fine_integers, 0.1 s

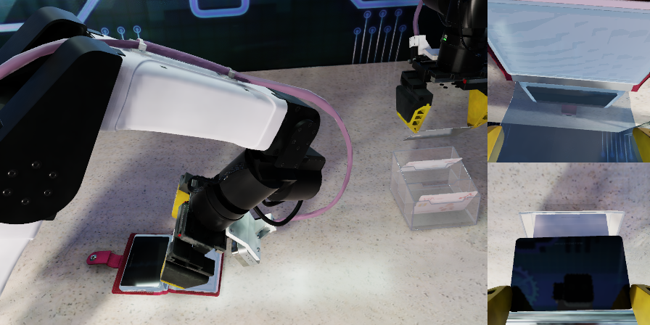R 338 -316 139, -14 0 -99, 2 -100 -1, 84. L 228 84 55, 12 64 -76, -99 10 -8, 92. Camera -125 -4 495, 75 -3 -66, -7 -100 -4
33799,-31596,13861,-31283,-285,2189,8423,22785,8446,5521,-17144,18389,5453,9215

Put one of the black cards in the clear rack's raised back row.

33489,-31619,13964,-31261,-289,2339,8118,22935,8577,5598,-16948,18348,5446,8980
